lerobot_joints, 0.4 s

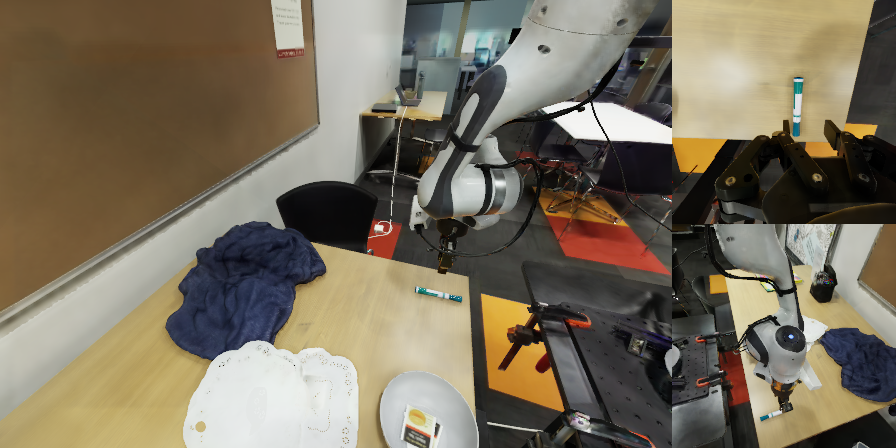R joints -4 35 -21 -137 48 165 110, 382 -255 130, -1 -1 -100, 2 -100 1, 50. Camera 473 353 633, 27 -78 -56, -95 -32 -2
{"j1.pos": -4.4, "j2.pos": 35.1, "j3.pos": -20.6, "j4.pos": -136.6, "j5.pos": 47.8, "j6.pos": 164.9, "j7.pos": 109.6, "grip.pos": 57}

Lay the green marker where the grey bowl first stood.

{"j1.pos": -4.5, "j2.pos": 35.3, "j3.pos": -20.5, "j4.pos": -136.3, "j5.pos": 48.0, "j6.pos": 164.9, "j7.pos": 109.5, "grip.pos": 57}
